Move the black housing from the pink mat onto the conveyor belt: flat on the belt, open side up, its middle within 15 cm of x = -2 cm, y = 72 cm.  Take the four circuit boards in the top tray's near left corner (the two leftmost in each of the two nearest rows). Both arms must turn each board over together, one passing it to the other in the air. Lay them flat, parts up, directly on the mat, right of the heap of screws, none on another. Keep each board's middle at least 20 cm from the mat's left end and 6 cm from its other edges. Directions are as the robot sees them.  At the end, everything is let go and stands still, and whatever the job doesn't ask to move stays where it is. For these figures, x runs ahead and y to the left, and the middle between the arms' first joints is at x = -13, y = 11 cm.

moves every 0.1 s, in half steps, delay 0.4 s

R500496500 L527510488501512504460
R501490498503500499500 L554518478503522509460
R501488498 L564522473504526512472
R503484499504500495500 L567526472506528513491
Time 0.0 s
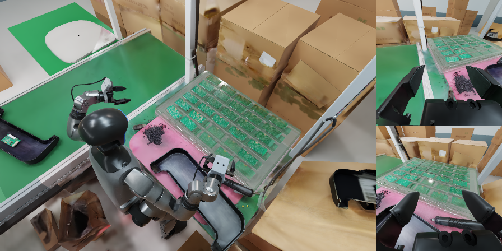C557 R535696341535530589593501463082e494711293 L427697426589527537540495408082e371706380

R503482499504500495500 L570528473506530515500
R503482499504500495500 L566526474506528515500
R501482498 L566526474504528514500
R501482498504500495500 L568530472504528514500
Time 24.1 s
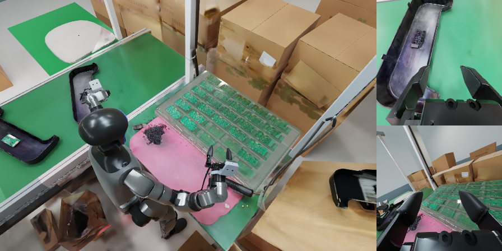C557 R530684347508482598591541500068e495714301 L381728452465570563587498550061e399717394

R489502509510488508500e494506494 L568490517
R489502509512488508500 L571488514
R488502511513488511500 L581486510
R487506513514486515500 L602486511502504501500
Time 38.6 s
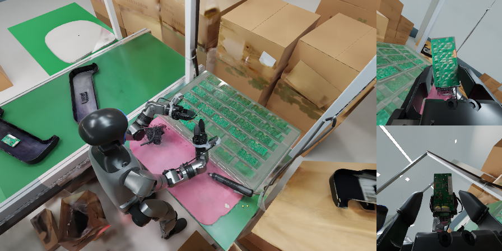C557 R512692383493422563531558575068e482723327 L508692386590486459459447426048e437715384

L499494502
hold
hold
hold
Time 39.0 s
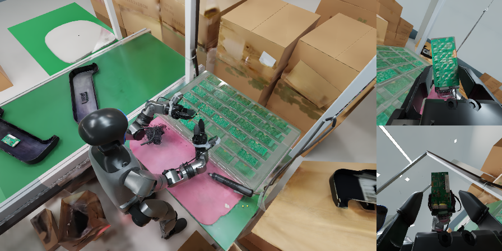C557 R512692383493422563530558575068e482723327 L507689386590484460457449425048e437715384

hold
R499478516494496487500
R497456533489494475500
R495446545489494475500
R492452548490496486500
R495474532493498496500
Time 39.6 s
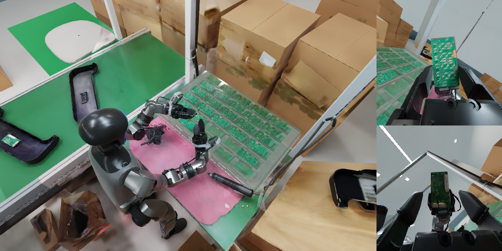C557 R511692383492423563531558575068e483722328 L507689387590483460457450425048e437715384

R499490515
R501502503
R502500501
R502498501502500501470
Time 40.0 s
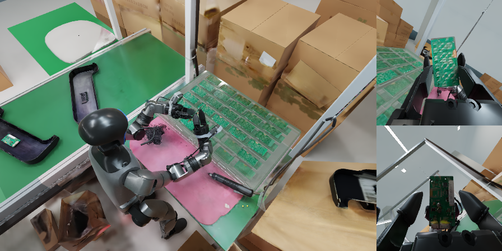C557 R510682390480427566536557574068e488717331 L507689387590483460457450425048e437715384

R502498501502500501470
R502498501502502501481
R502500501500502500492
R500498500500502500492
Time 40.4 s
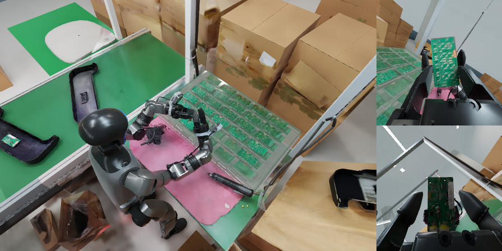C557 R510682392480429567536558573063e488716332 L507689387590483460457450425048e437715384

R500500500500500500492
hold
hold
hold
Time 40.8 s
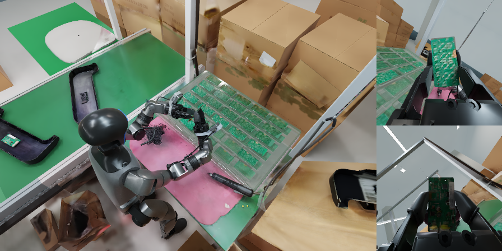C557 R510682392480428566535558573047e488716332 L507689387590483460458450425048e437715384

hold
L501500498500500500523
L500500500500500500523
L500500500500500500516
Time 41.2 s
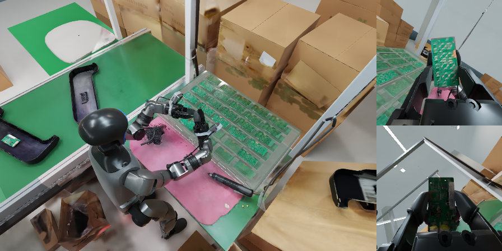C557 R510682392480428566536558573047e488716332 L507689387590483460457450425048e437715384

hold
hold
hold
hold
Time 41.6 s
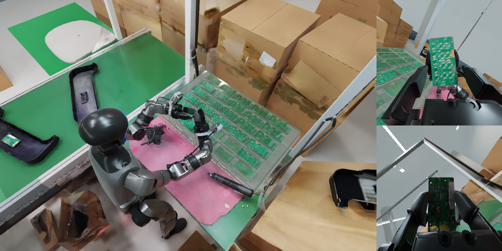C557 R510682392481428567536558573047e488716332 L507689386590483460457450425068e437715384

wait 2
L475506513501498503500
L449512525
R505520479494502494490 L449518533502494507500
R508540456487504487490 L461518535501492509500
R508544450486502485490 L476516528501492509500
R504540451480502477490 L480524533502486513500
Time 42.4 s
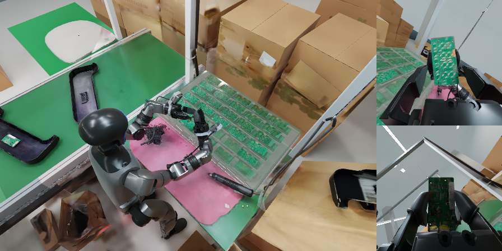C557 R510682392480428567535558573047e488716332 L505689388591485460458450424069e436715385

R503542448474502470490 L483528539504484518500
R501546441469504466490 L483532543506482521500
R498546444469502466490 L485534544506480521500
R500542443469502466490 L488534542506480521500
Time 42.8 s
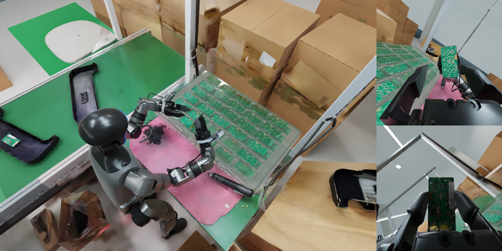C557 R511689384475435572541561568046e490719324 L499693394593491465466449421069e431717388

R502542444468504464490 L489534545506478521500
R502544444467504466490 L489536545506480521500
R502542444468504464490 L489534545506480521500
R505540442470504464490 L489534545506478521500
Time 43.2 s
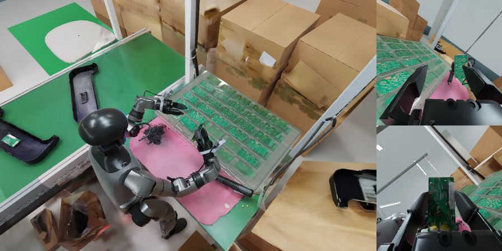C557 R511697374465456583554563556046e492718313 L497698401597504475480450416069e429717390

R507540441470506463490 L490536543505478523500
R507540441470506463490e496470429 L492532544506480521500e487492514
R507540441470506463490e494466430 L491530546506480521500e486490516
R507534443470504463490 L493528540504482520500
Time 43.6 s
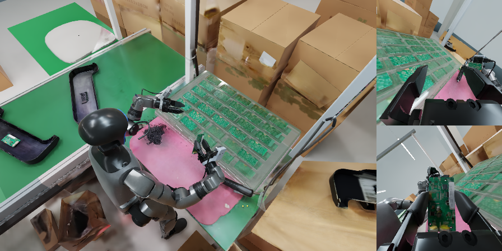C557 R511705364459482589567561543046e493716302 L495703408598516487496452413069e428716392

R508532446472504463490 L495528534504482520500
R511534442471506461490 L491530539506482521500
R514534439471508461490 L490534543508480522500
R516534440472508459490e477464448 L489534545508478522500
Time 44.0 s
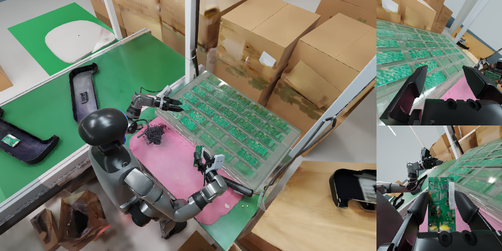C557 R511713355459505591578554532046e493712292 L494708415596528499512455411069e426715393

R518534441470506458490e477460450 L492530544508478522500
R517532443472506457490 L490530543508478522500
R516532446474504458490 L490532543506480521500
R519536443470506456490 L490532543506480521500e499488510
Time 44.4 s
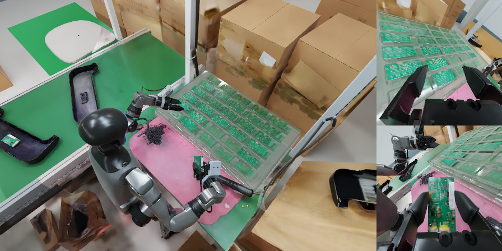C557 R511722344464533587588542520046e489707282 L493714421591540511527462412069e427713394

R522538442469506456490 L489530545508480522500
R522544442469506456490 L490528541506480521500
R522544446470506456490 L494526536504482518500
R522530461479504468490 L492520531504486512500
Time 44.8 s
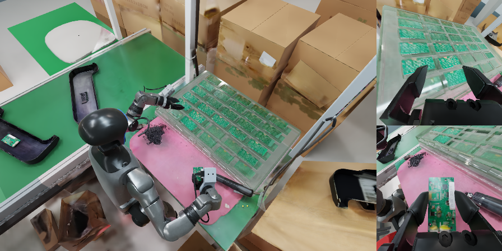C557 R511729335472552580595529514047e485703276 L492718427584549521540469414069e428712395

R520528477487504477490 L492516523505490510500
R519530487492504485490 L494510519504492508500
R513536487493504489490 L494508519504492508500
R515530488492504491490 L497506516503492505500
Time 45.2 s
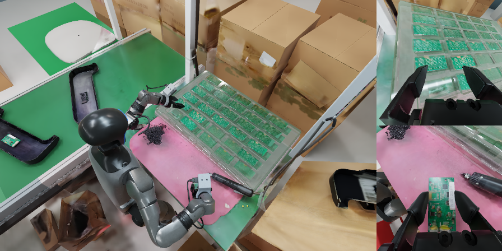C557 R511739326486571569599509510047e479702271 L490723434574559532553477418069e429710396

R513526486494504492490 L497504514503494503500
R515520488494504492490 L496502511503494503500
R513518487494506492490 L496502511503496503500
R515516488494504492490 L496500511503496503500
